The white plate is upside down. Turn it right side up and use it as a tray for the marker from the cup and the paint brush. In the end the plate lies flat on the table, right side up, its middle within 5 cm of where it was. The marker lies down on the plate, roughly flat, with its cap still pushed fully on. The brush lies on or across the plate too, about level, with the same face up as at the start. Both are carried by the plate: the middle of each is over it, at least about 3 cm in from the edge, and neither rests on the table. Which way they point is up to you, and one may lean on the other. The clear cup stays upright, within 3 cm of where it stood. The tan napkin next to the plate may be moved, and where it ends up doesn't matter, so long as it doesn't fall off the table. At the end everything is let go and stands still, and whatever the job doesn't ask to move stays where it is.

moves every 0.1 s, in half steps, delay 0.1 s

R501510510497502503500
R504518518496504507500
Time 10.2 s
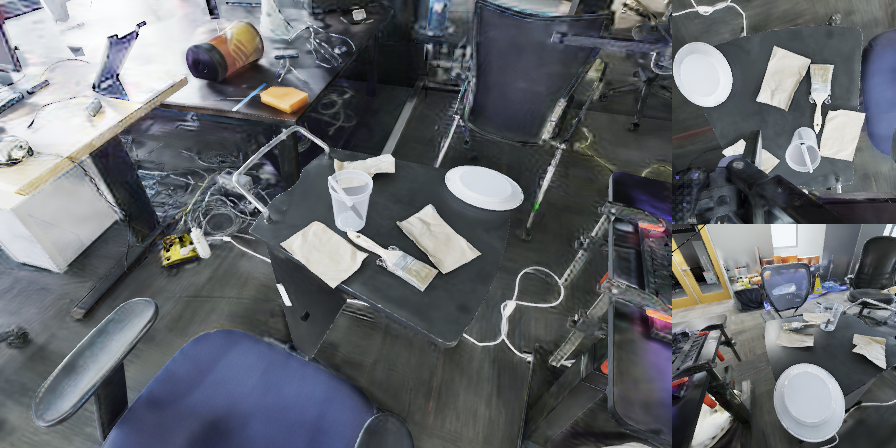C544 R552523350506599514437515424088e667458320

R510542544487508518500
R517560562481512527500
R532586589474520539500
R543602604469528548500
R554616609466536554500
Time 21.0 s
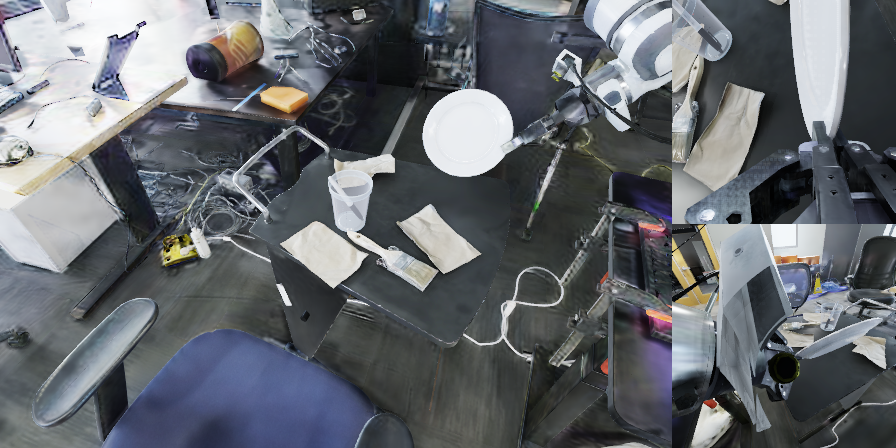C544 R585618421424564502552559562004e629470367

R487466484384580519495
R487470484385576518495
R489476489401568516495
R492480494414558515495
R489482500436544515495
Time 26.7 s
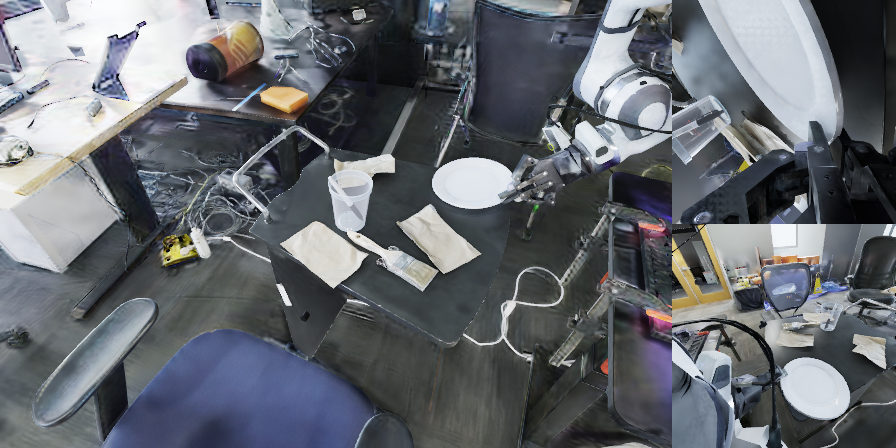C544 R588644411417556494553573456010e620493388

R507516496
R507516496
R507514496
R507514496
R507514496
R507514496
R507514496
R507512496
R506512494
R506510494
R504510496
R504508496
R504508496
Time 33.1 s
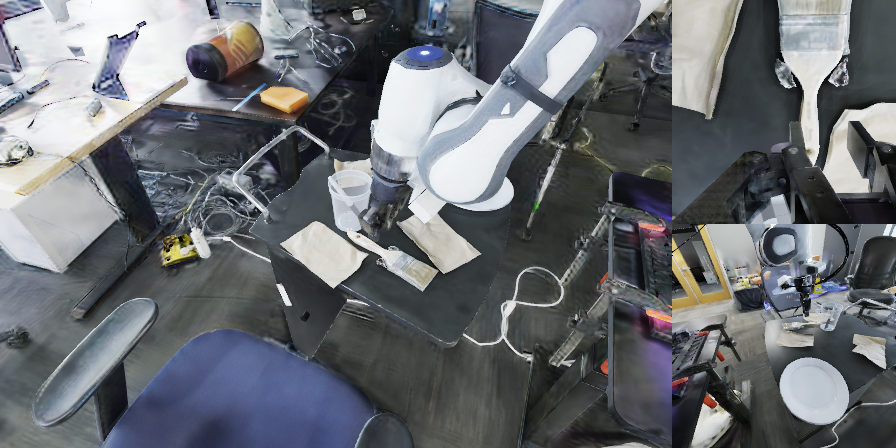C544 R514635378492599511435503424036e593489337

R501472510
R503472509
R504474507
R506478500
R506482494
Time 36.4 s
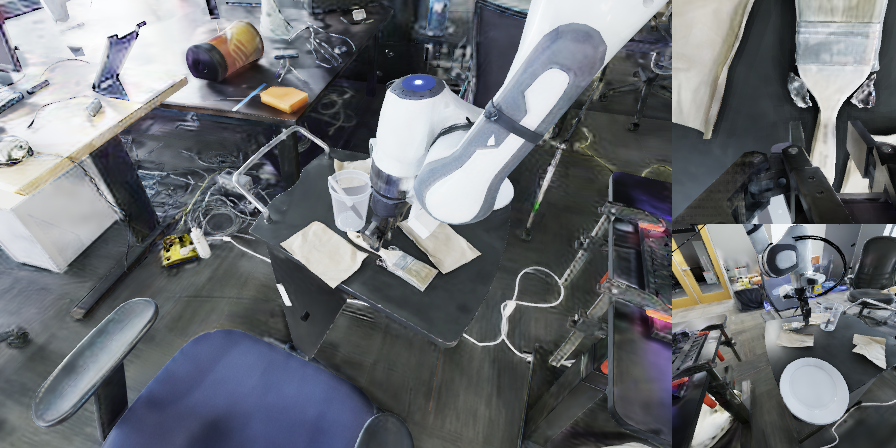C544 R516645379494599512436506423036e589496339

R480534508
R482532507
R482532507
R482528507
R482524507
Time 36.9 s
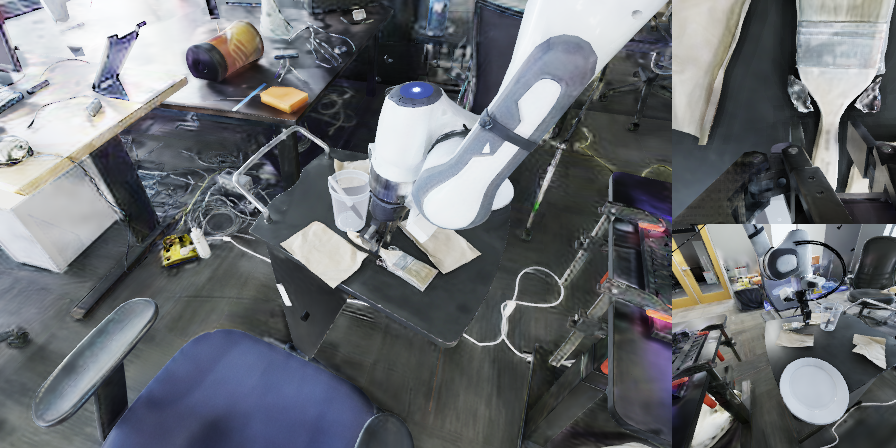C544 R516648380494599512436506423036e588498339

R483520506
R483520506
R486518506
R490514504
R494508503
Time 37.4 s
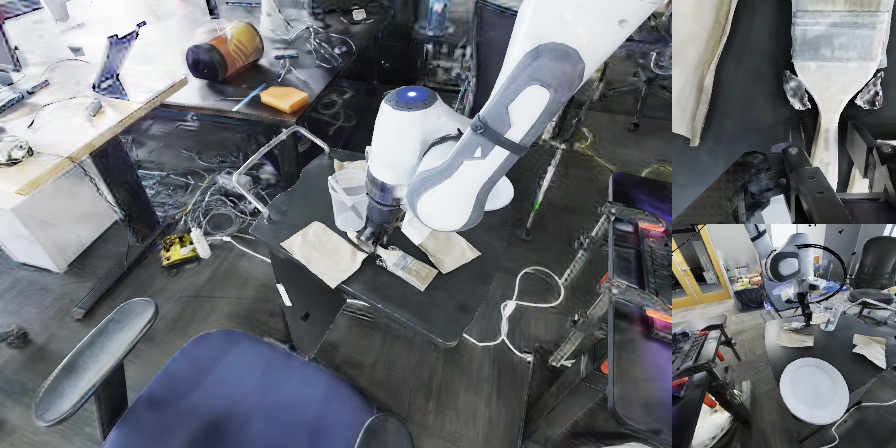C544 R514650380494599512435505424036e586500340

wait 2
R506500497
R506500497
R506500497
R506500497
R506500497
R506500497
R506500497
R506500497
R506500497500500497464
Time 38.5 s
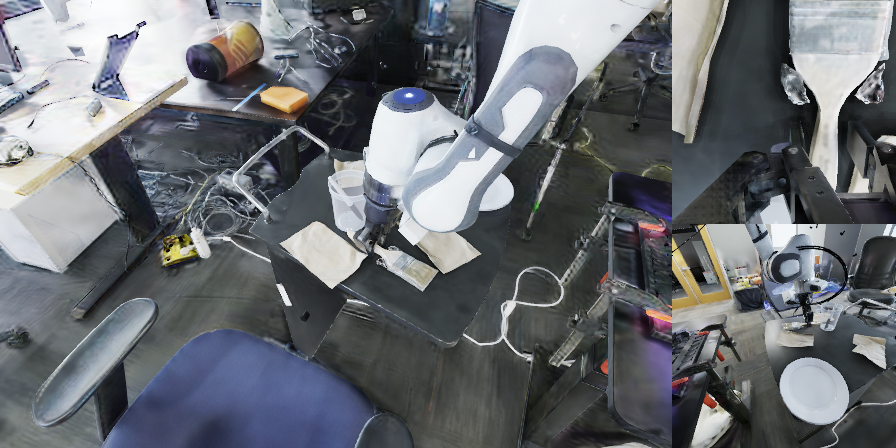C544 R513650381493599511436504424036e586501340

R506500497500500497464
R506500497500500497467
R507502501501500499477
R507502504501502499482
R507502504501502499483
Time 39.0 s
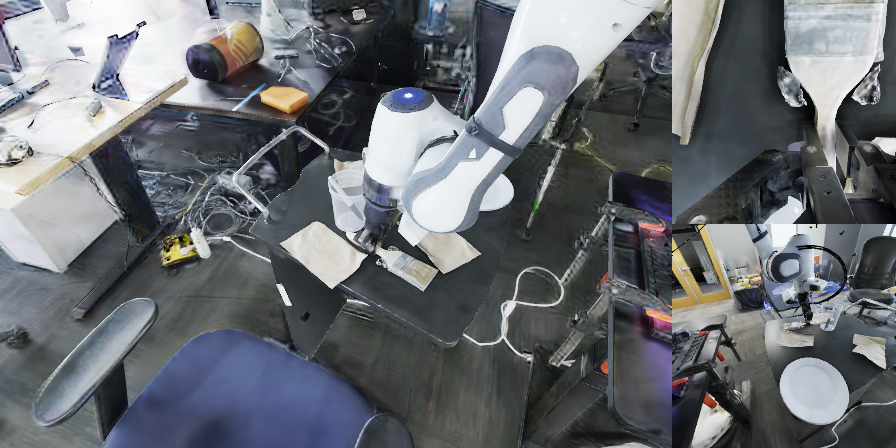C544 R513650380493599511436504423017e586500340

R507502504501502499483
R507502504
R507502504
R506502503
R506502503
R511492497500498500490
R517482492500496500490
R541456482500488500490
R560432475500480500490
R584410485500472503490
R596392498500466506490
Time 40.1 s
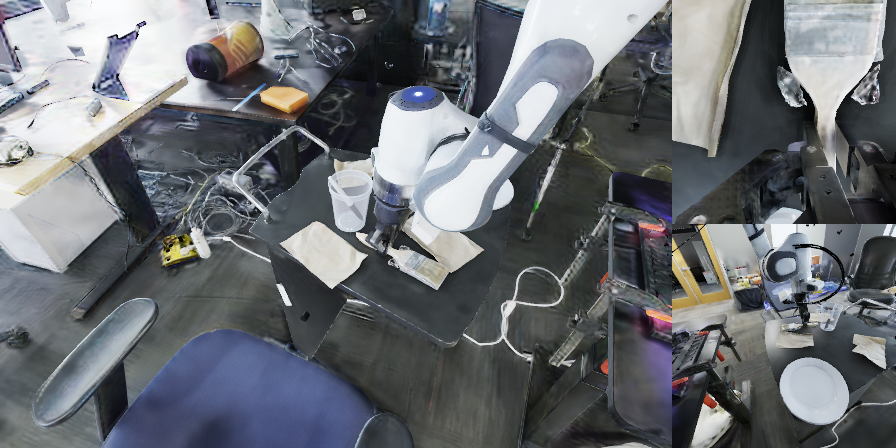C544 R521648379496599511440506420017e590495341

R611394533500464508490
R621402563500462508490
R621420591499462510490
R614434610499462510490
R600450624500464511490
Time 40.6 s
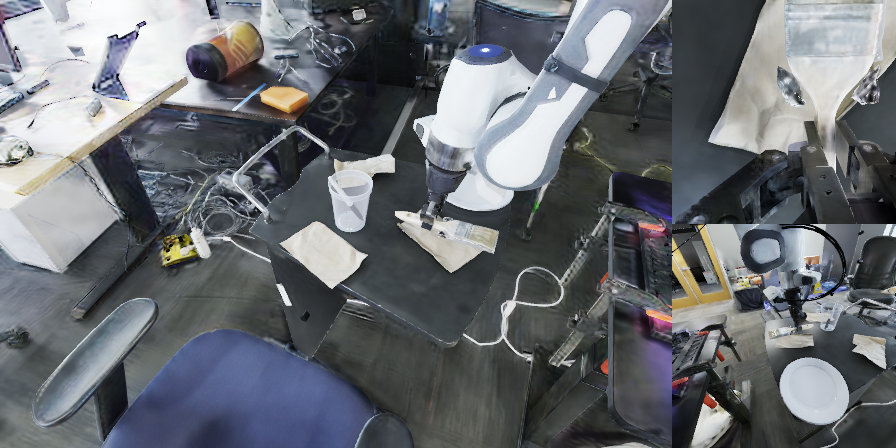C544 R546638391496600508457506410017e603482351

R588460632501464510490
R574474635503462511490
R563484638503460511490
R544496622504460513490
R529508609506460511490
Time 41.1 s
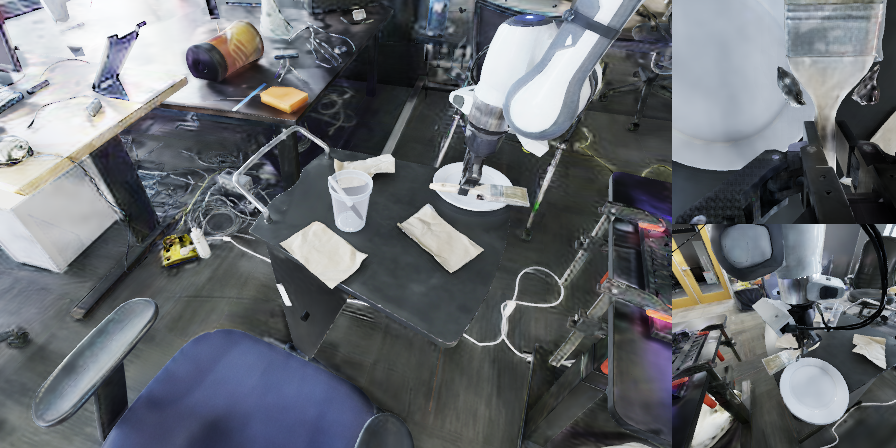C544 R568638415494600504476503403017e616480370

R499516579506464511490
R476520555506468511490
R459512535506478511490
R453500527507484510490
R453490527507490510490
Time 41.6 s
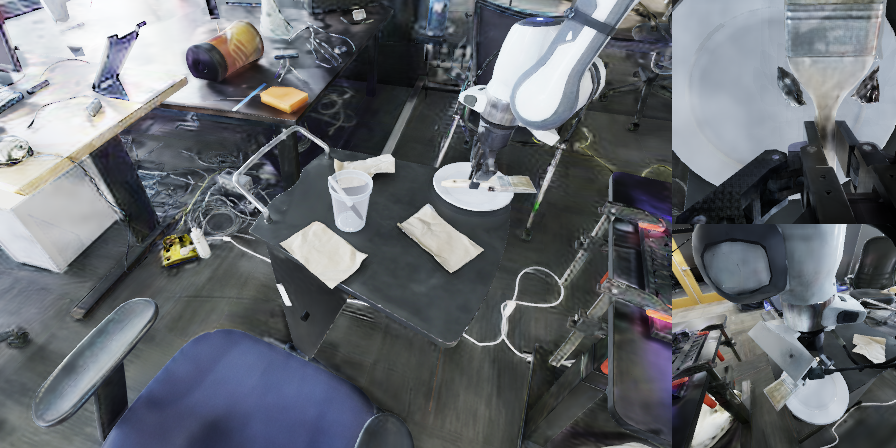C544 R574643422493600502491501400017e622483380

R457482528508492511490
R462480529510494510490
R464480529508494509490
R472484525507496507490
R482490515503498506490
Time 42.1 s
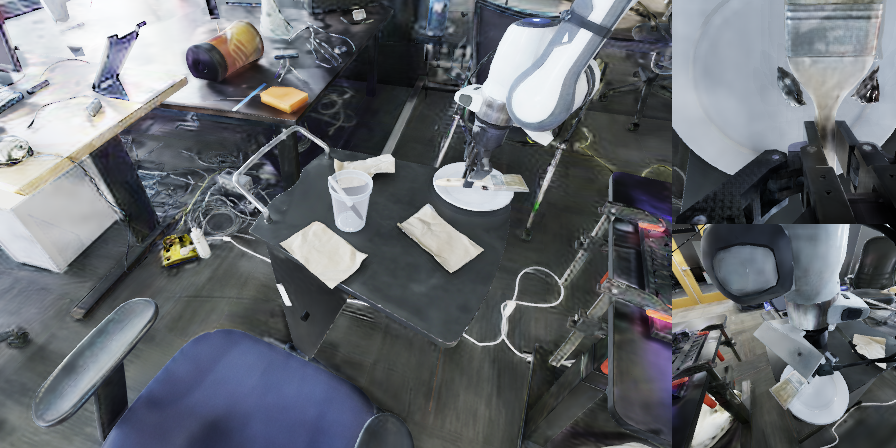C544 R569642425489599504494504400017e622484381

R491496508
hold
hold
hold
hold
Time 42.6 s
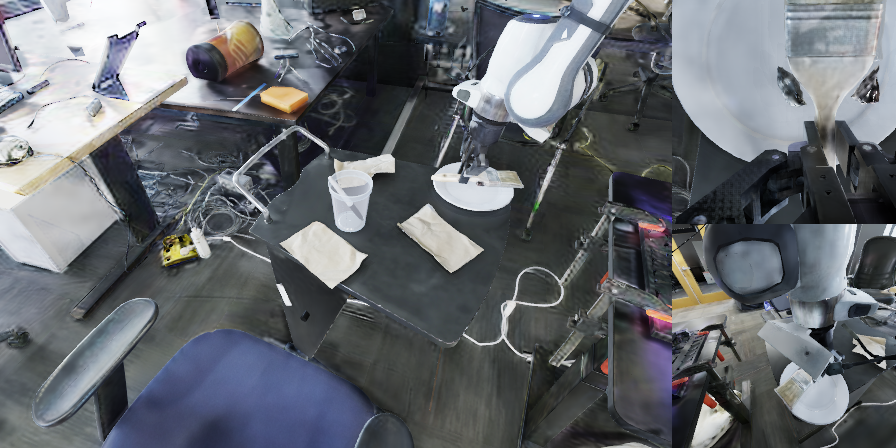C544 R568641426488599505494504400017e622484381

hold
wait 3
R500508497
R501516496
R501516496
R501518496
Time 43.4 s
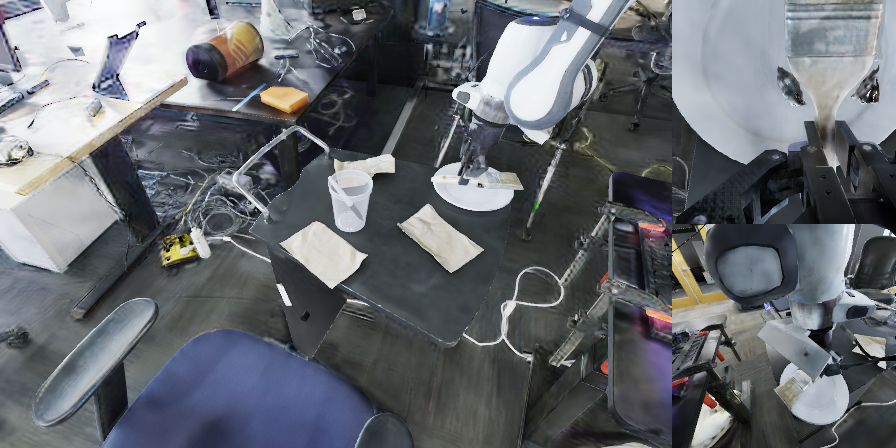C544 R568642425488599504494504400017e622485382

R500518497
R500520500
R500516500
R499518501
R500516503
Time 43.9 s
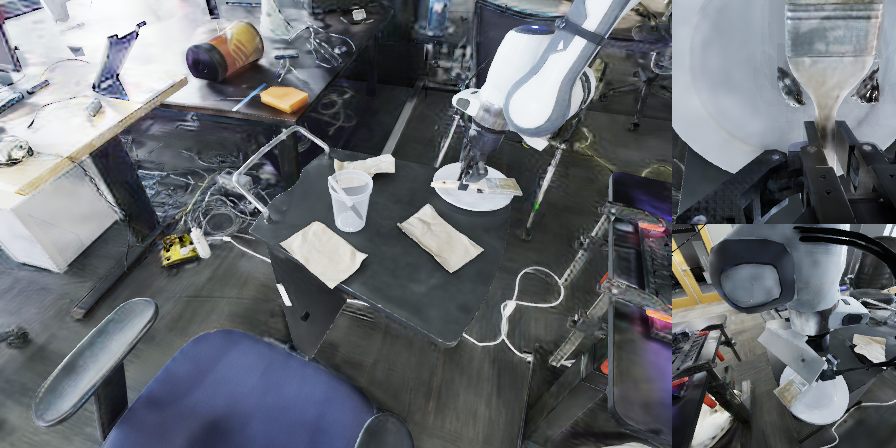C544 R568645424487599504494503400017e621487383

R500512503
R500508503
R501504504
R501502504
hold
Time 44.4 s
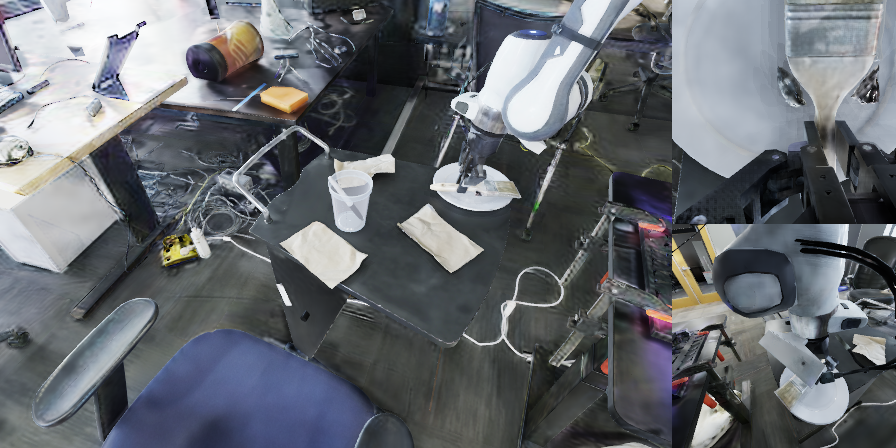C544 R568647425487599504494503400017e620488384

hold
hold
hold
hold
hold
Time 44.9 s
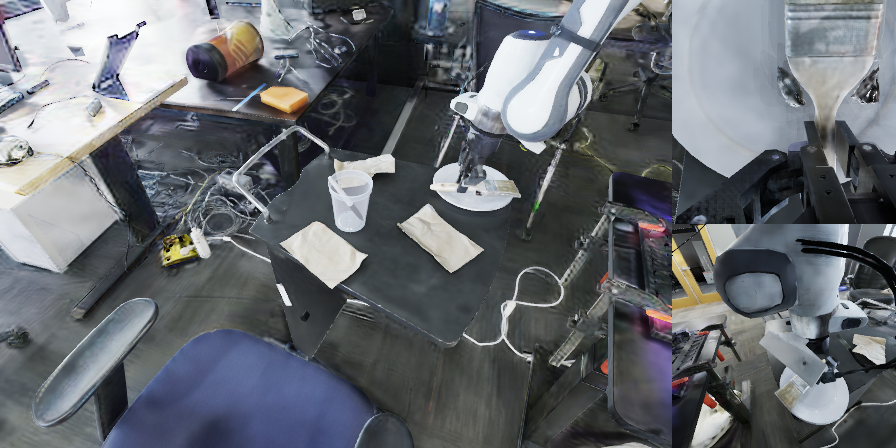C544 R568647425488599505495504400017e620488384

hold
R501500499500500500517
R501500499500500500517
R501500499500500500517
R501500499500500500509
hold
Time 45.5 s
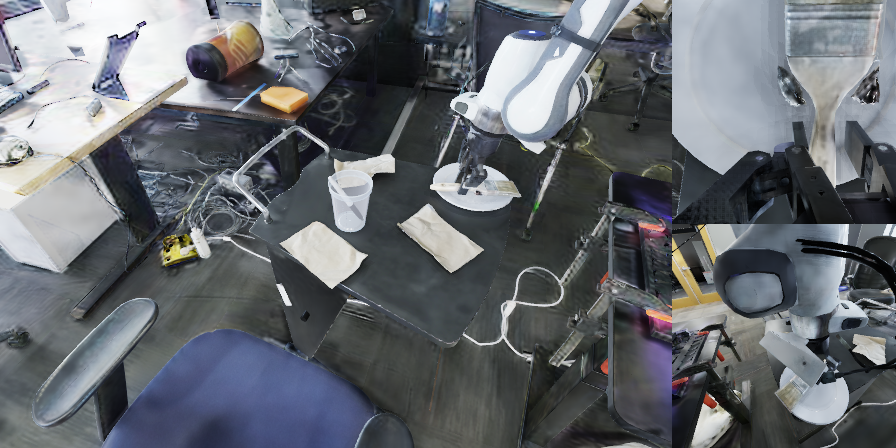C544 R568647425488599505494504400034e620488383

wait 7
R499484499
R497470497
R480438494
R463406488
R422390470499498501500
R391386455497498503500
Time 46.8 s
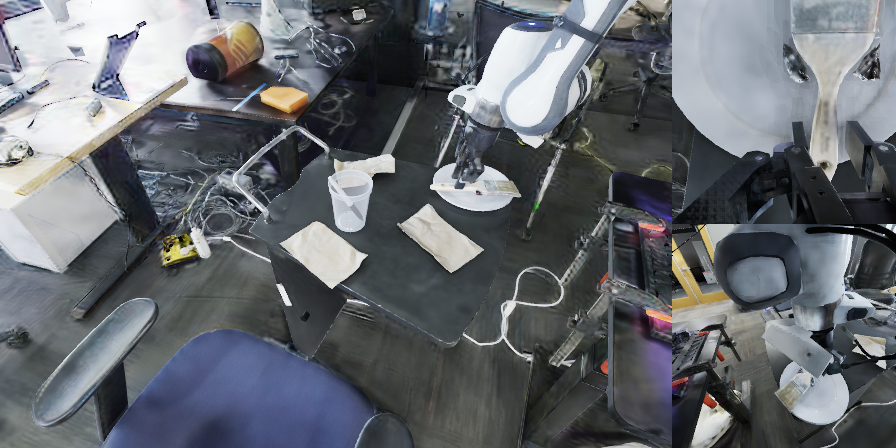C544 R563640426486599506495505400033e620485380

R359398442494496506493
R342412437493496507493
R335422438493498507494
R334428439491498508500
R334430439491498508500
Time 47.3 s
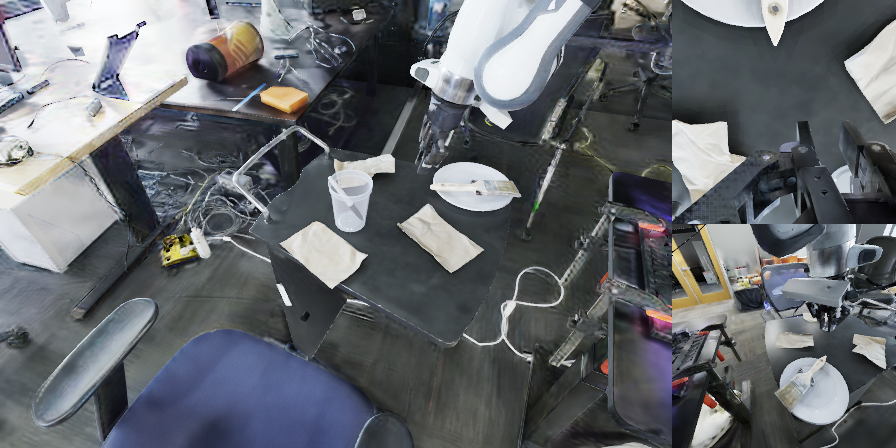C544 R534623415480598505498505400026e617480371

R335434441491498508500
R349450447491498508500
R362466454490500507500
R396490468490500504500
R424508480493500501500
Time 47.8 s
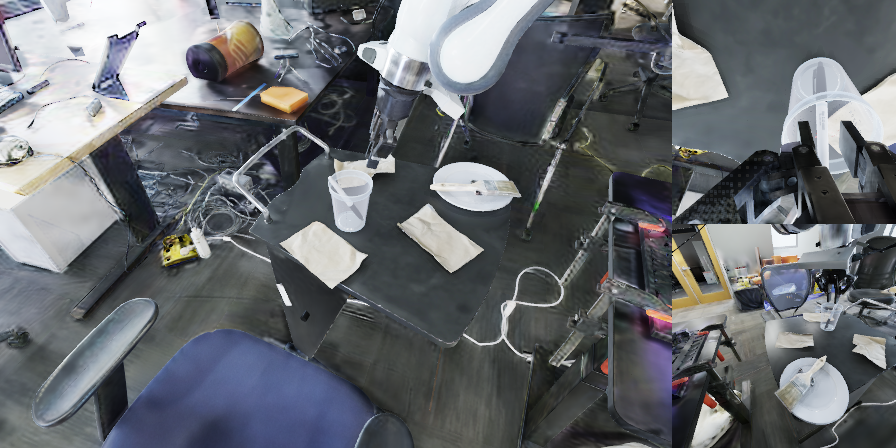C544 R510613405474597503499503400025e611481367

R455514491493502499500
R475512497493502499500
R486504500
R490498501
R493496499
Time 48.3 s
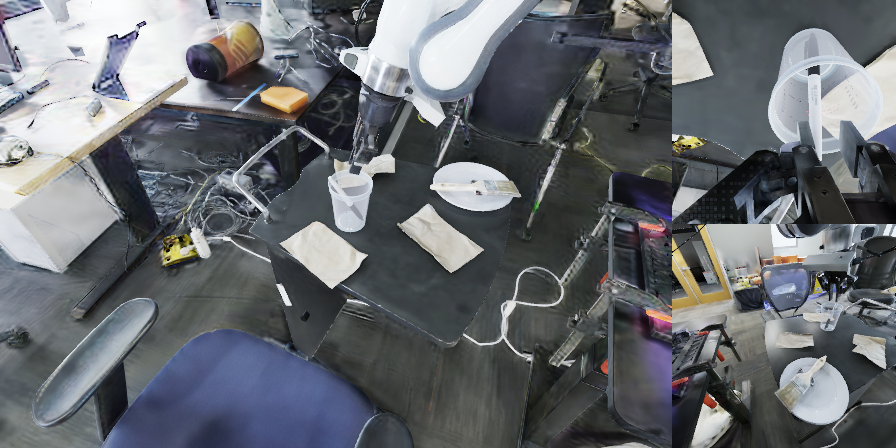C544 R503615403473596502499502400025e607485368

R493496499
R494496497
R494498497
R496500496
R499502496
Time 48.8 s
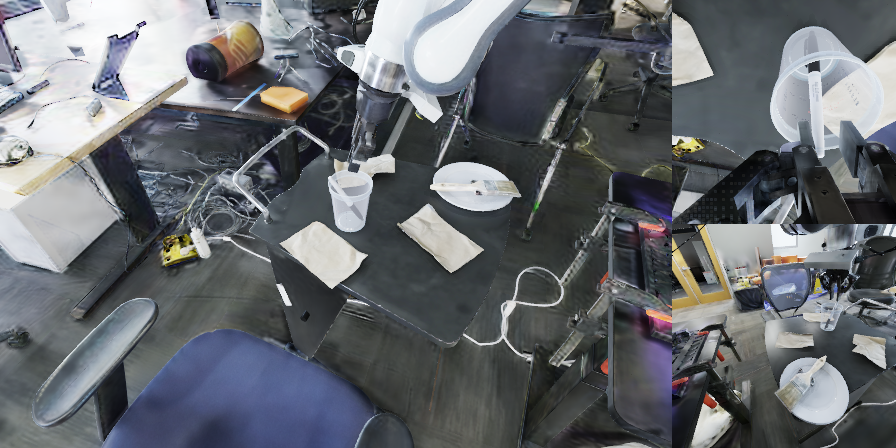C544 R502614404474597500497500400025e607485368

R499502496
hold
hold
hold
hold
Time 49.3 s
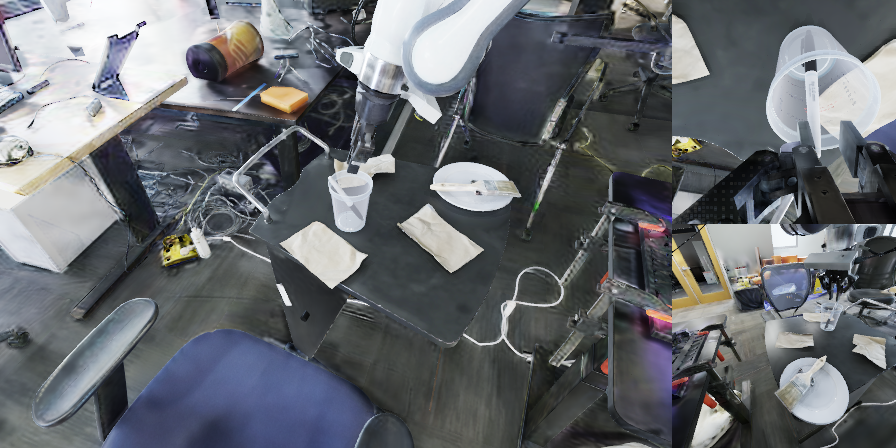C544 R502615403474597500499499400025e607486368

R499508499
R499516496500504500500
R492540497
R486554497501506501500
R483550500501506501500
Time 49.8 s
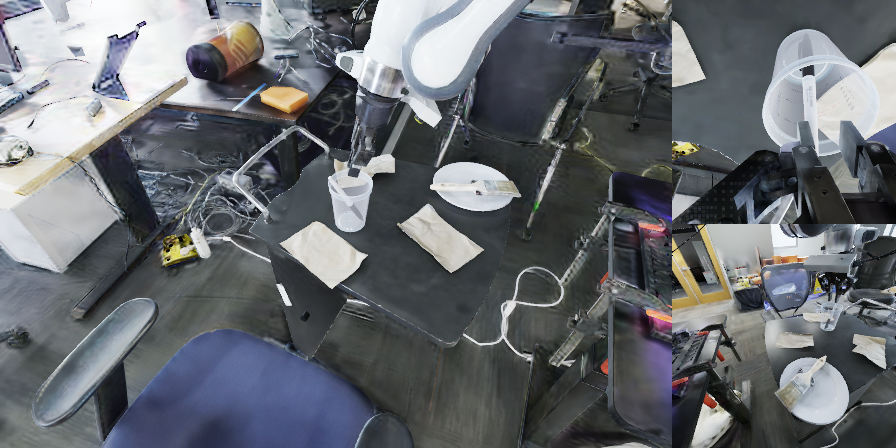C544 R502618402475597499499498400025e606488368

R482550504503506503500
R480544508504506501500
R482538510504506501500
R484526510504506501500
R487522510504506501500
